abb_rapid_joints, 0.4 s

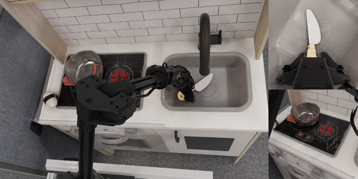R joints -31 36 15 -8 31 29, 314 -195 19, 9 -13 -99, -80 -60 1, 41. Camera 6 -251 764, 37 26 -89, 12 -97 -23
MoveAbsJ [-30.7,35.8,14.7,-8.4,30.6,29.0], vmax, fine, tool0;
g_MoveTo 41.0;

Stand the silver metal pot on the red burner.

MoveAbsJ [-30.4,31.8,16.0,-7.4,33.4,28.3], vmax, fine, tool0;
g_MoveTo 42.2;
